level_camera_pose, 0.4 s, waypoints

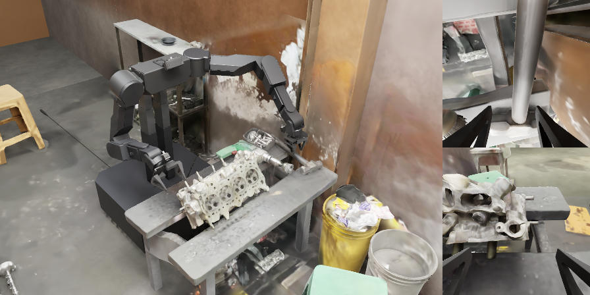R -200 1102 1338, 62 38 -69, -75 2 -66, 99. L 378 1148 1652, 16 99 -1, 83 -13 55, 50. Camera 1219, 0 56 83, 100 0 0
R450776585562538431425502434099 L595787663516599499583487555050

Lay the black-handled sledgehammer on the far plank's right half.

L597787666518598502585484550048
